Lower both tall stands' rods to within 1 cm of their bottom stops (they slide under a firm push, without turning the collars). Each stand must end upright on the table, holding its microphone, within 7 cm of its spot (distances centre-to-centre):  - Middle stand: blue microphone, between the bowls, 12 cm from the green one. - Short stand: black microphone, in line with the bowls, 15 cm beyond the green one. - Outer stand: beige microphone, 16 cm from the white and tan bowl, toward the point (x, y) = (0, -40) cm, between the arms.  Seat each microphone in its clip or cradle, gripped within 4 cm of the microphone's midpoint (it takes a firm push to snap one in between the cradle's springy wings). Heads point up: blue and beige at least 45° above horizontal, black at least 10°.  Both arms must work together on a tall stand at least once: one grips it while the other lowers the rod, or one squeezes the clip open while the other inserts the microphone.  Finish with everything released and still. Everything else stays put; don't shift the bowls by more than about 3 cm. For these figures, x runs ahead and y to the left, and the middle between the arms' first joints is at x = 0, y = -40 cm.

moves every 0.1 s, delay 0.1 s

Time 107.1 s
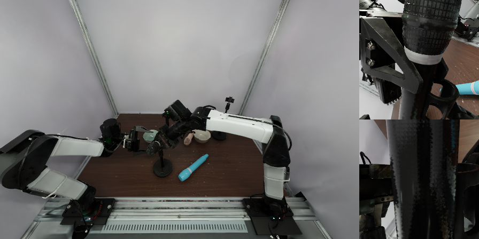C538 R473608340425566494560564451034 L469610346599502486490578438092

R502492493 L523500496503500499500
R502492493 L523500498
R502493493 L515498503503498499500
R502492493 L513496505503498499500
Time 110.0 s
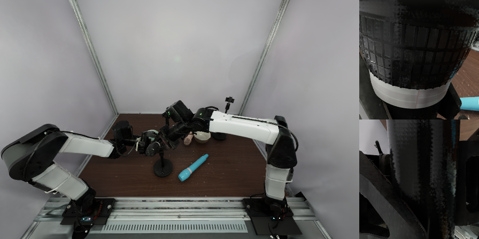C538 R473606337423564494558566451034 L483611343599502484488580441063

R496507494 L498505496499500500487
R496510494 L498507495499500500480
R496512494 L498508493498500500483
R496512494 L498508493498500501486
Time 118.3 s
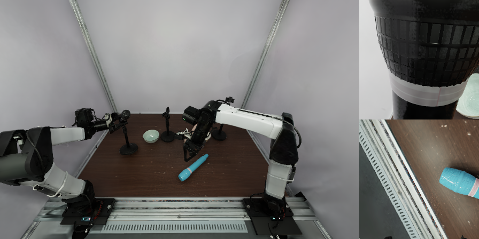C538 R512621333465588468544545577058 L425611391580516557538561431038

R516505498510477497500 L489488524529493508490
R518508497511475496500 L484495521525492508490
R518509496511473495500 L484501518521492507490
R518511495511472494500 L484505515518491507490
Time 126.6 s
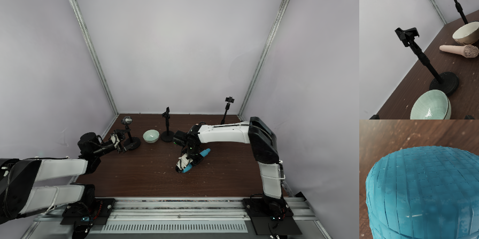C538 R519653349503600508438495578036 L441621367576507564551555434075

R494447525501505520490 L519513516490482488500
R494447525501505521490 L518507516493481486500
R492447525501504521490 L516502515495481486500
R490445528502504523490 L517496517497480484500
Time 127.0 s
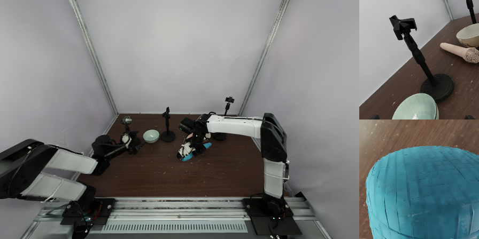C538 R520643357489599508446487583036 L451626371570509571562544434075

R488444530502504524490 L518487521499479482500
R489447528502504523490 L518483523501480482500
R487446531503504525490 L518480526502480480500
R485444532504504527490 L517481526502479480500
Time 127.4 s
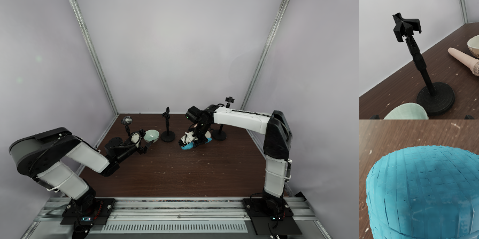C538 R520635366476597509455481587036 L459626375560504580574535443075

R484445530505503526490 L516483524501481481500
R482443533506504527490 L517484522501482481500
R480441535507504528490 L517485522501482481500
R479443533507504527490 L516489520500483482500
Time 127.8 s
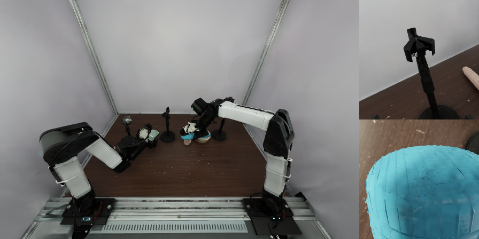C538 R520628375461592511464474590036 L467621382547494588587524456075

R477445536506505527490 L518493519500484483500
R475447538505505527490 L516495518500484483500
R474452537504505526490 L515497517500485485500
R474456539504505526490 L512499519499489488500
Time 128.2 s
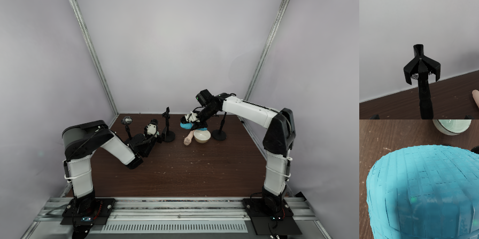C538 R516617385446582518475464590036 L475617389532486594594511469075

R475459540503505526490 L507499522498492492500
R475457538503505525490 L505501524498495495500
R475452541504505526490 L504507517497498498500
R475449541505505527490 L501515511496499501500
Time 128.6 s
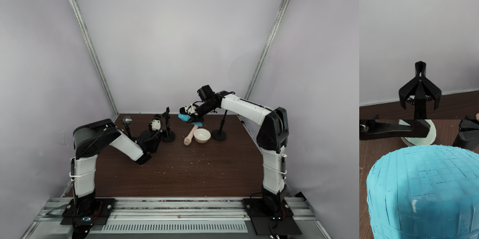C538 R512613396435572522488461591036 L478612394523480595597501477075

R476450538505504526490 L499520506495499503500
R477450540505505527490 L501519503496500503500
R478448541505505527490 L501518503496500503500
R479448538505504526490 L501518503496500502500
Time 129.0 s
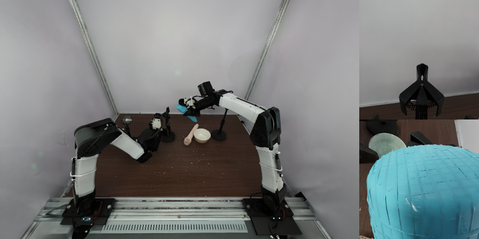C538 R507607408425560528501460591036 L478612396522481596597501477075

R479446539506504527490 L500515503496500502500
R478446539506504528490 L500509502
R480448533506504526490 L499504501
R473453531506504527490
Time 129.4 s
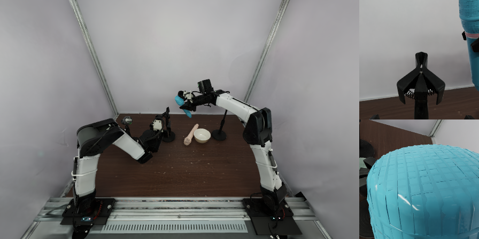C538 R502601419418545534515460591036 L478616397523485596597502477075

R468456527506504527490
R467457523507503526490
R467462514506502522490
R468465503506501518490
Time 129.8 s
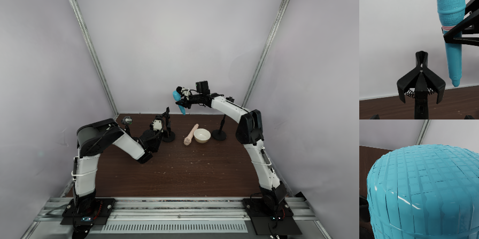C538 R496600429414531539528465589036 L478616397523485596597502477075

R469464496507500516490
R473463494508500514490
R478465496508500513490
R483469498507501511490
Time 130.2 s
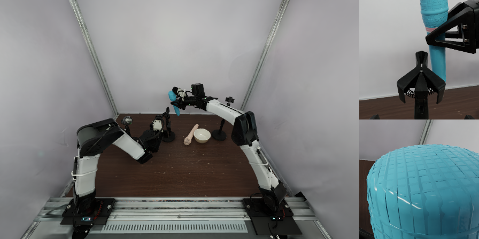C538 R488600429411524539531468590036 L478616397523485596597502477075

R486472500506501510490
R486474499506501510490
R485472498506500510490
R485471497507500510490
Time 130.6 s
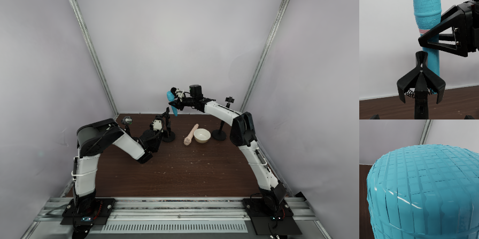C538 R485601429411522540533470589036 L478616397523485596597502477075

R487469497507500509490
R490468497507500509490
R493466497507500508490
R495465498508499508490
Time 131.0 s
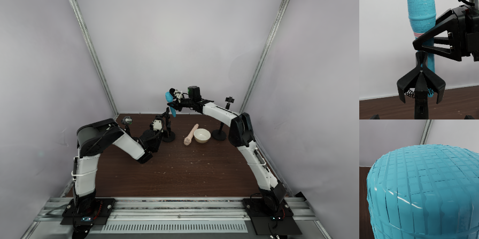C538 R483602429411521541534471589036 L478616397523485596597502477075

R495466497508499508490
R495466497508499508490
R495469497507499507490
R496475497505499505490
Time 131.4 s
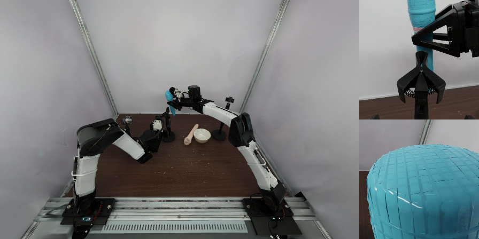C538 R483599429411517541535469588036 L478616397523485596597502477075

R497483497504499503490
R499494498
R500503499
R501505500
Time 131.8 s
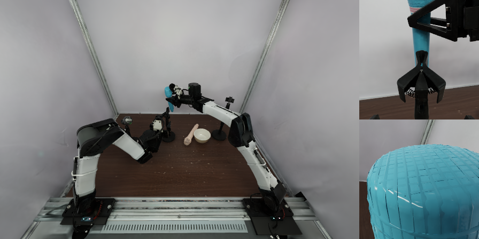C538 R481593428410511541536466587036 L478616397523485596597502477075

R501505500
R501505500
R501505500
R501505500
R501505500
R501505500
R501505500
R501504500
R501502500
hold
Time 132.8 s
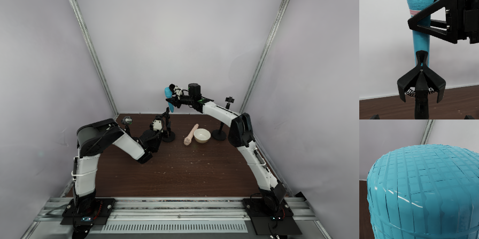C538 R481594428410512541536467587036 L478616397523485596597502477075

hold
hold
hold
hold
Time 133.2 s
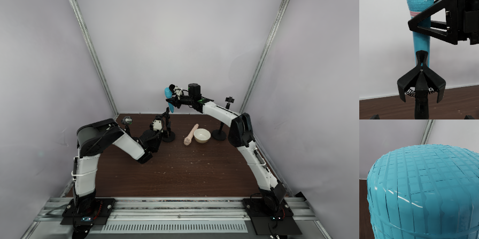C538 R481594428410512541536467588036 L478616397523485596597502477075

R501498500
R501498500
R501498500 L503493507501505499500
R501497500 L506488514501510499500
R501497500 L508490522500510500500
R500497500 L511491525500508500500
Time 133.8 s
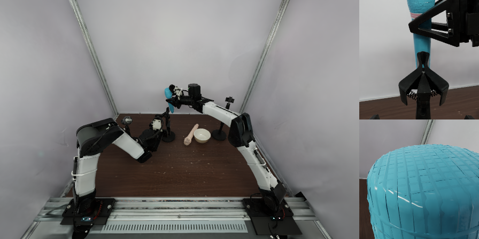C538 R481595428410513541535467588036 L477616399525485596597502475075

R501497500 L516491523500506500500
R500497500 L517494518500505500500
R500497500 L515501516498504501500
R500497500 L511503515498503501500
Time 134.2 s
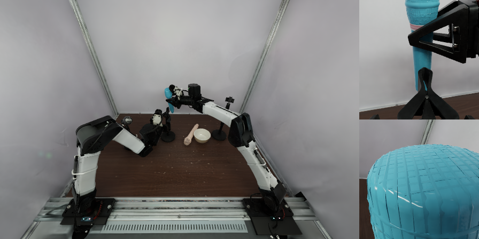C538 R481595428410513541535467588036 L479612405527483595596501472075

R500497500 L509501514
R500497500 L508500511
R500497500 L508501508
R500497500 L508502506
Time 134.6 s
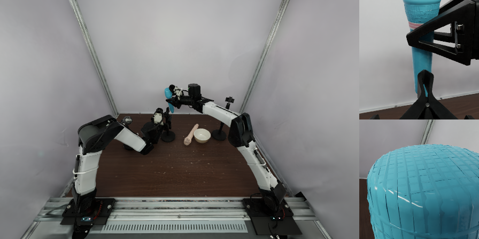C538 R481595428410513541535467588036 L479613408528483595596501472075

R500497500 L508501505
R500497500 L508501505
R500497500 L507501504499502500460
R500497500 L506501504499502500460
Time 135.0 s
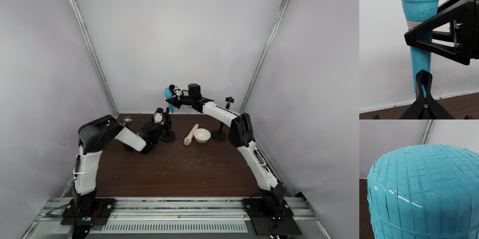C538 R481595428410513541535467588036 L480613408528483594596501471068

R500497500 L503502502499501501460
R500497500 L502501501499501500461
R500497500 L501499501500500500466
R500497500 L500499500500500499472
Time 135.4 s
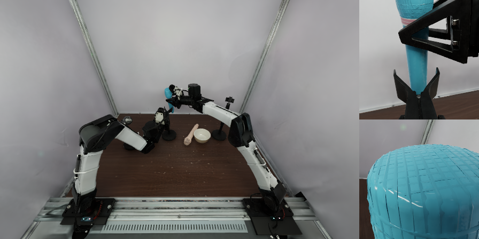C538 R481594428410513541535467588036 L481613409530485594595502470029

L500499499500500499472
L500499499500500499472
L499499497
L499499495
